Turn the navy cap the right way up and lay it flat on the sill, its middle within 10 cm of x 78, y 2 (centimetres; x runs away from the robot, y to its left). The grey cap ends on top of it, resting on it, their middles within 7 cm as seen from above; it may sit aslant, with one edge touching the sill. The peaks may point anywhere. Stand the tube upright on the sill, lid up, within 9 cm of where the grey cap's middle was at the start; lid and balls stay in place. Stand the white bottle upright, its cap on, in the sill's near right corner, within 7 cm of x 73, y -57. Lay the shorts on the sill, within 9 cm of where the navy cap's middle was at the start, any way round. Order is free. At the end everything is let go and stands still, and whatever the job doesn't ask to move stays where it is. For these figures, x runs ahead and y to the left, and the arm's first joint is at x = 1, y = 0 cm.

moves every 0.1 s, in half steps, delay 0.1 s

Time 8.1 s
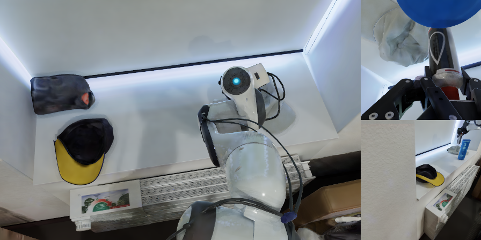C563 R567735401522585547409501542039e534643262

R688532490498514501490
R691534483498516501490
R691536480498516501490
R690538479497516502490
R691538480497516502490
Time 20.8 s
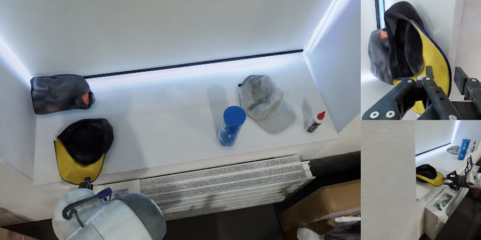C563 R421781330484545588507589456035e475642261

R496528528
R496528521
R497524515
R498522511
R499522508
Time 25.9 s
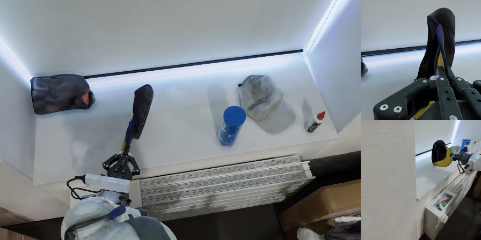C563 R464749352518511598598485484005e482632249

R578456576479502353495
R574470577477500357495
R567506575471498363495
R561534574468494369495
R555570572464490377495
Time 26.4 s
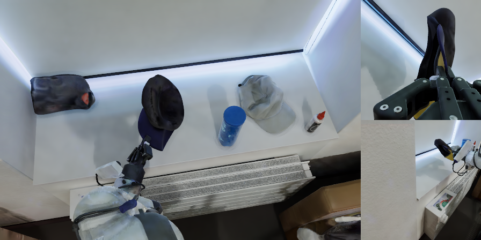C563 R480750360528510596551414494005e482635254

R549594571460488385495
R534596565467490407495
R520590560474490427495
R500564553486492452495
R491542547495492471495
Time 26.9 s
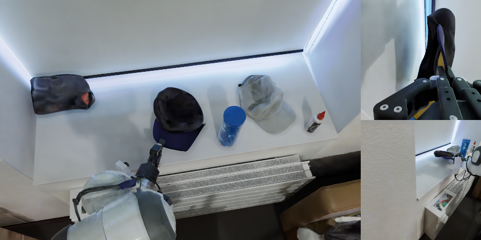C563 R490771365531517593501402517005e477646265

R484516542501492482495
R485498539503494488495
R488486534506494491495
R489480531504496492495
R489478528504496492530
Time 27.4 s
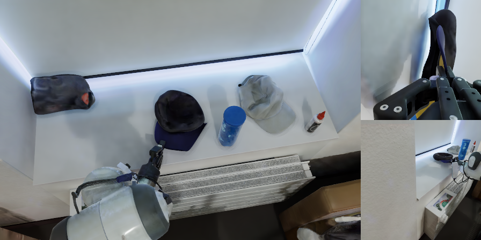C563 R489777367531516594496402518005e475652270

R489478528504496492530
R488478527504496492528
R489478526502496493519
R493482518502496496509
R497488510
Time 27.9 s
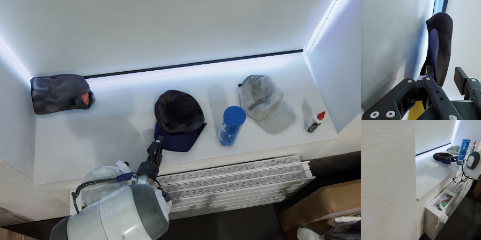C563 R488775370530514594493402517035e474652270

R502492503
R504496499
R503496498
R503496498
R503496498
R502496496
R500500497497500502500
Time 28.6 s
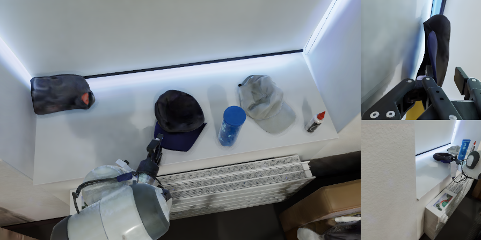C563 R488774371529514595492402517035e475652270

R499504496494502505500
R499514496485502514500
R498522494477502520500
R498524497474504522500
R497520500475504524500
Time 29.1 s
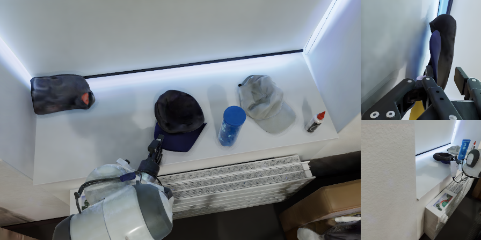C563 R488777370529523593498403525035e477650269

R494516499482504519504
R493514500487502515505
R492512499490500510500
R490512497493500508500
R490510497495500506500
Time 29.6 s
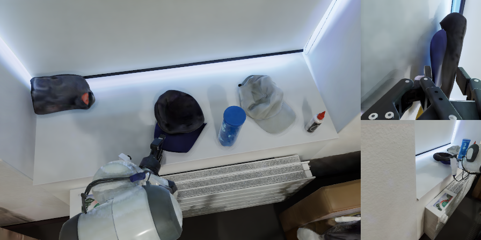C563 R489778370529532590504405532039e481647269

R489510498496500505500
R490508500496500505500
R493506500
R496504501
hold
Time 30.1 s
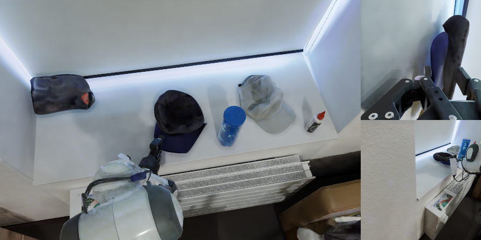C563 R488779370528534590506406534039e481647269

hold
hold
hold
R497500490
R495500481
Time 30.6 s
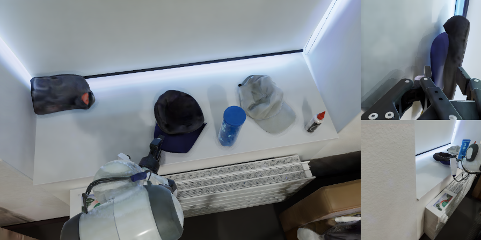C563 R488779370528535590507406534039e481647268

R488498454501502502500
R483494428
R477458407496512521500
R474420397492520539500
R463392415487538565500
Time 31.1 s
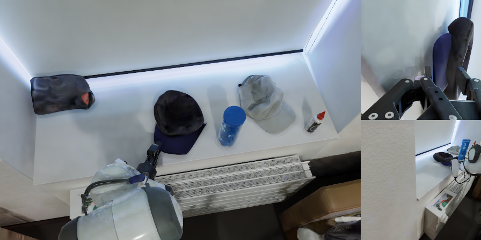C563 R483779361527540588516409537039e483643264

R456378436482554582500
R447382463478572597500
R439398483477580605500
R434420505477586605500
R433442521478586597500
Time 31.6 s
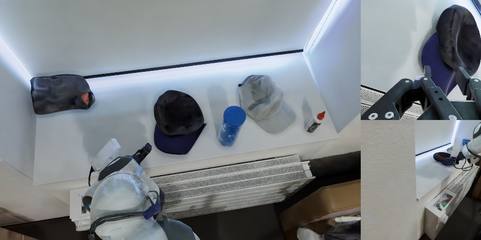C563 R472759355527568568578444526039e491629249

R449470522483564571500
R440486533484568568500
R432494542482576572500
R416498561478590577500
R403504581478598577500
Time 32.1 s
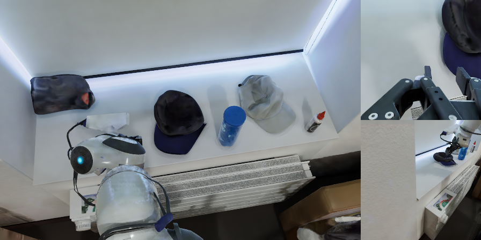C563 R460749361516585550598492483039e493628248

R399518592475602577500
R397530593473604576500
R396544594468606580500
R394552596465606582500
R396562597459606589500
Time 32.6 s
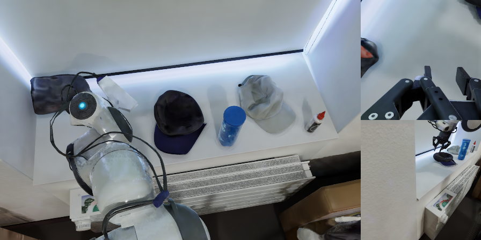C563 R443746378495594535561530427039e493637260

R394568598456606594500
R394576596454606601495
R393580597454604605495
R399578589458594597494
R405576580462584589500
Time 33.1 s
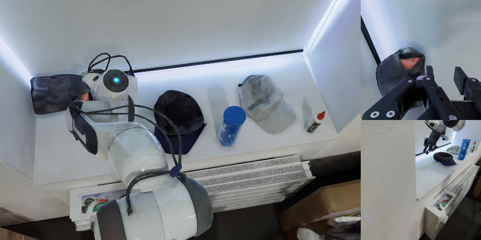C563 R428753396458586530482524405034e496652276

R421564558469562569500
R432554539476544551500
R449540519483526531500
R460532503487512520500
R467528493491504512500
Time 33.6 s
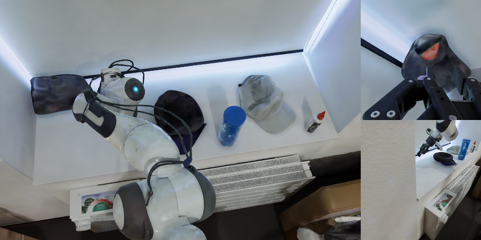C563 R421758405443574536451505413033e499664284

R470528487490502507500
R473532485492500506500
R474534482492500503500
R475532484494498502500
R482524489
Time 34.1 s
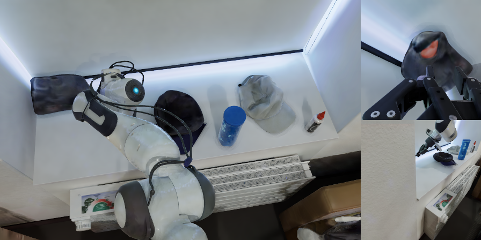C563 R419760404441573535449501414033e499666285

R489510496
hold
R502496503
R506496501
R504500499
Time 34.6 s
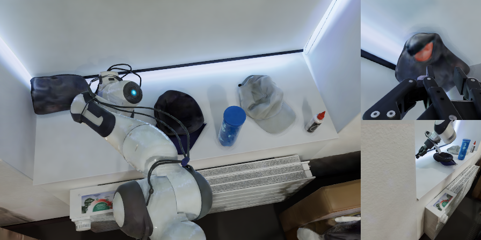C563 R417761404441573534450500414033e498668286

R505502496
R502502496
R502500496
R502498496
R502498496
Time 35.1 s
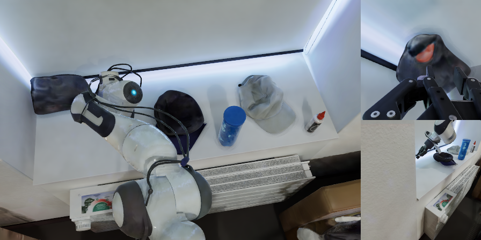C563 R418762404441573534450500413033e498668286

R500496497
R494506502
R485516507
R465542519
R445568534
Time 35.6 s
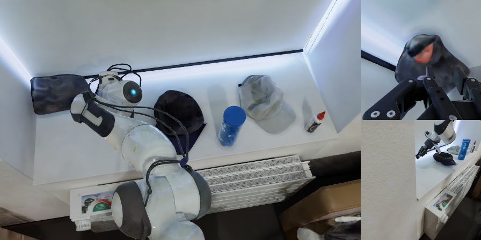C563 R417763404441574533451501413033e495671286

R431588545500504503500
R427600553500506503500
R439590552500506503500
R454574548501506502500
R471556545501506502500
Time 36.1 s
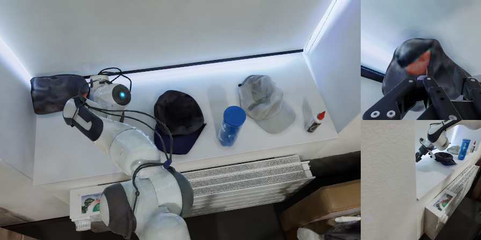C563 R404776408441574533452500412033e487683289

R482542539501506502500
R490532533498506501500
R495528526498506501500
R500524520500506500500
R505522516500506500500
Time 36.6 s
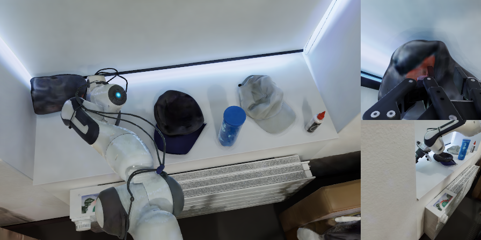C563 R401779412440573533451500413033e482693289

R507520512499506498500
R507520510499506498500
R507520510
R509520508
R508518507499504498467
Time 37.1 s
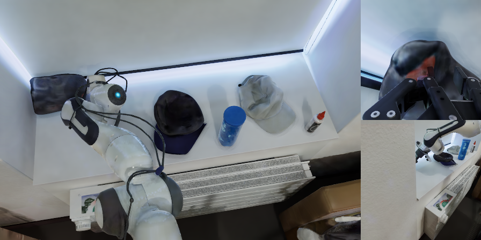C563 R401780413441573534450500413033e482695289

R506514505500504500467
R504512502498502501469
R500512497498500501480
R499508496498500501490
R498504494500500500491
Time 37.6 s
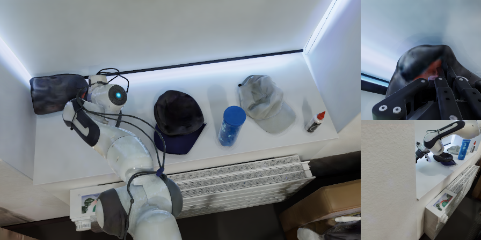C563 R402781414442573535449500414009e482697289

R498504494500500500491
R498504494500498500492
R498504494
R498502494
R499502496
R499502496
R499502496
R499500496
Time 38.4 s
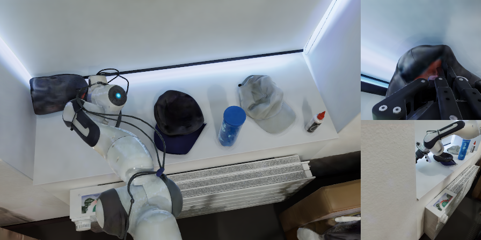C563 R402782414441573535449500414009e482697289

hold
hold
hold
R506496491
R509492483
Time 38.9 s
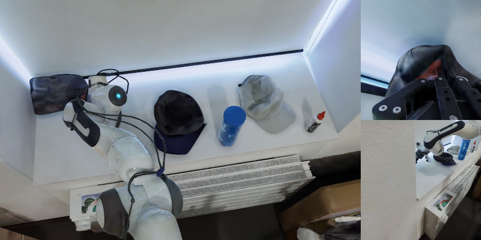C563 R402782413441573535449500414009e483696290

R524484459
R539476435
R560474404496502498492
R578474381496504498492
R594474363495504496492
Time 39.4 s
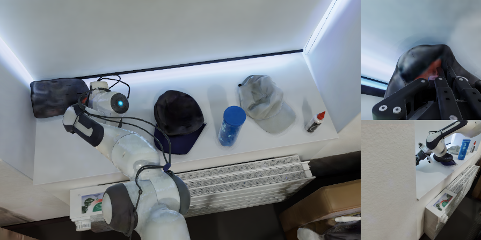C563 R405781406440571537448501415009e490687290

R602480350494504495492
R606488339494504495492
R608488342495506494492
R609486349495506494492
R611484358498508494491
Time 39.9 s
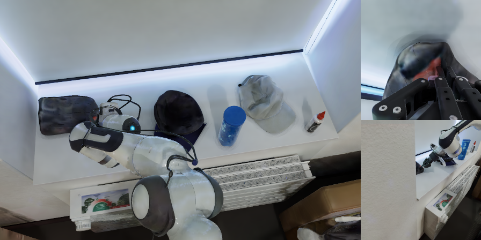C563 R417780380441571537447499415009e510672287

R609488369498508494492
R605492380498508494492
R590500407499508496491
R573506431499506496492
R557506462500506497492
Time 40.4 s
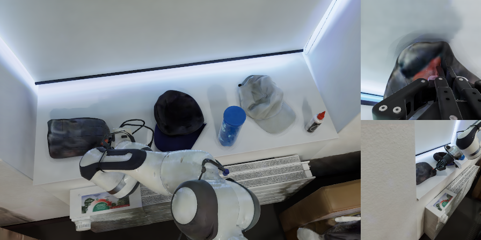C563 R431780357442573537445499416009e527667282

R541506484500506497492
R531502504500506497492
R525500516502506499492
R524500522502506499528
R523498523502506499528
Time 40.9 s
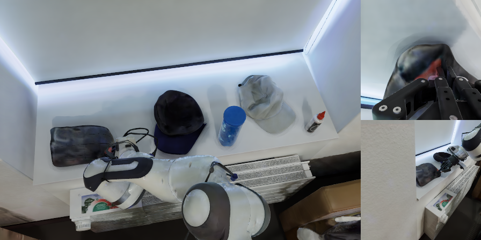C563 R433781353443573537446500416009e532666280

R523498523500506500528
R525498526500508500518
R522498526500508500509
R517498522500506500500
R508498517
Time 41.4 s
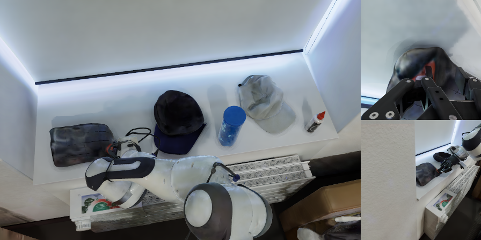C563 R436781354443573538444500417037e533666280

R500500510
R497502502
R497504500
R496504498
R496504498
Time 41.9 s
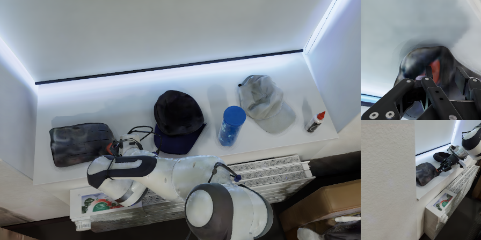C563 R437781356444573539443500418037e533666280

R496504498
R496504498
hold
hold
hold
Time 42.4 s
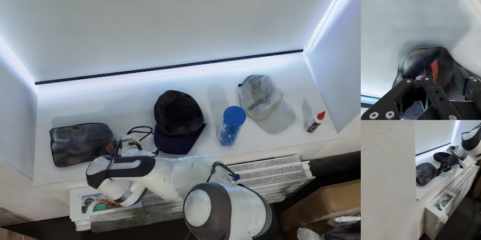C563 R436781355444573539443500418037e532666280

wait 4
R511486494
R520476487
R543442474499502498500
R566414458
R574382481487520490500
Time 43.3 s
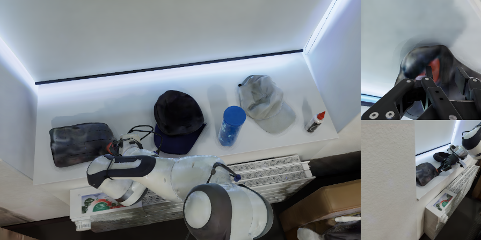C563 R439777356444573539442500418037e530660277

R578366506478538481500
R571388527471546472500
R550384542478544471500
R541388557487542472500
R533378560489544478500
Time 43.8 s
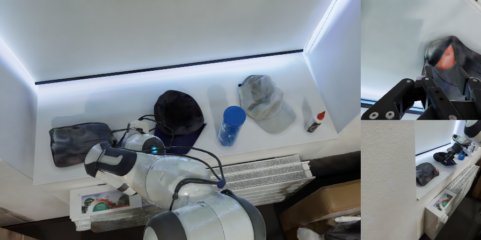C563 R450761361462584538425495434037e514638262

R565400559483550485500
R604426561479556489500
R647456564478560497500
R671478563478560501500
R679492560481556505500
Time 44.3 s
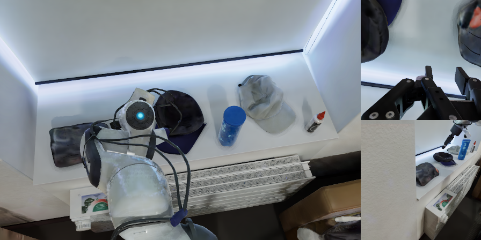C563 R468739374479589540406494465037e499628249

R675494558484554505500
R668494558485554507500
R666494562483554508500
R668496566483552508500
R672500570483552508500
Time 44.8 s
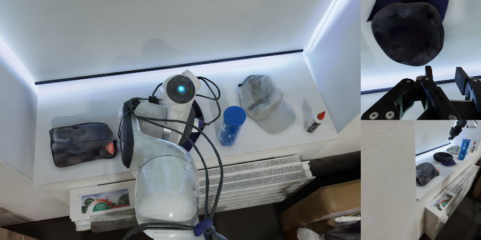C563 R501729385489591539401486503037e504629250

R673504575485552507500
R674508576485552507500
R673522575483552508500
R672534570482550506500
R673556562482548506507
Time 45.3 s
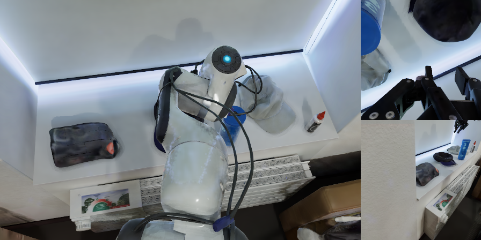C563 R534720394495593536410481539037e509634258

R674572554485548507507
R673598539485546507518
R670616529486544508512
R666634517487540510522
R663646509488538511512
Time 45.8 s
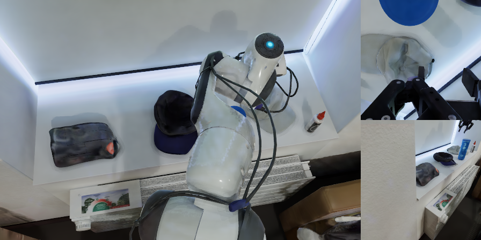C563 R566727398502595530427481566056e518645269

R648642506488534511519
R631636503491530512511
R596614507493522510511
R567596509493514508500
R536576511495508506500
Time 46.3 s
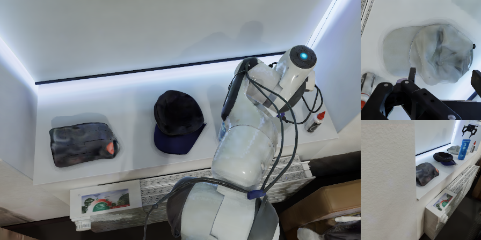C563 R589741397504597525443481580079e527656276

R516564511496502505500
R505558506
R504556502
R504558499496498505500
R503560498496498505500
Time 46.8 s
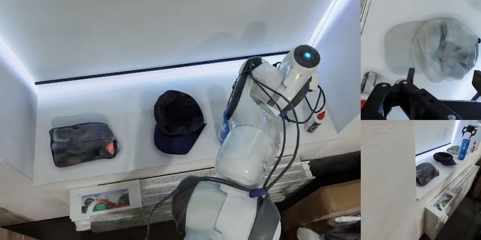C563 R590742398504597525444481581079e529661278

R506556498
R506540501
R502518503
R501500504
R498490504
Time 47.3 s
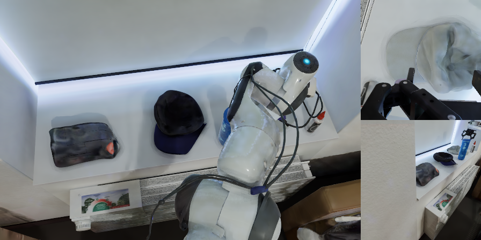C563 R591750398502597523445482581079e530664280

R497488502
R497492500
R496496495
R498498494
R498500494
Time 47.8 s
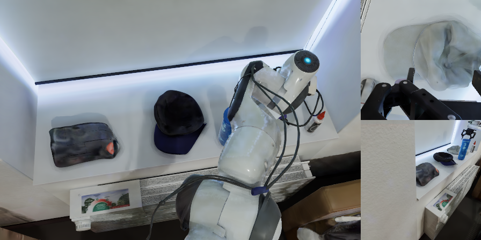C563 R591749398502597524444481581079e531664280

R498498494
R498500494
R498500494
R498500494
R498500494
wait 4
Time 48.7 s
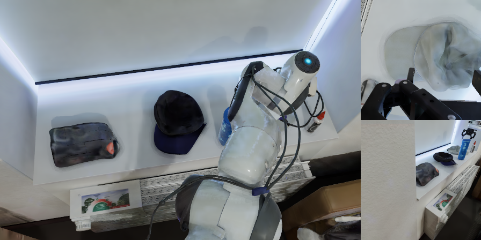C563 R591749398501597524444481581079e530664280

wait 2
R501514504
R500526507
R502560516
R505592524
R509620531
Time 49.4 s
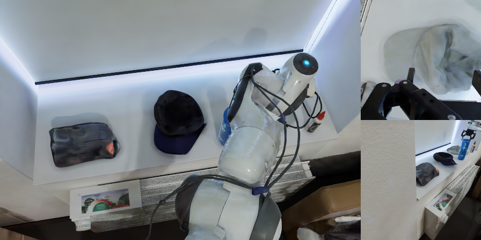C563 R590753398501597524444481581079e531666281

R512634539500498497500
R516626543
R518612547
R518584544
R516564541
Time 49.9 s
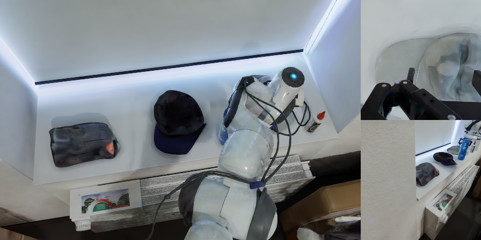C563 R590774400501598522443483580079e532678285

R515542536
R511528532
R509518526
R506512521
R505510516
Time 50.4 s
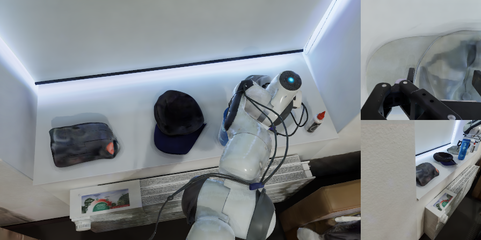C563 R591779403502597523442482580079e534686286

R504510515
R502508513501502502460
R502498516503502500460
R501486517503502500460
R500480513503500500460
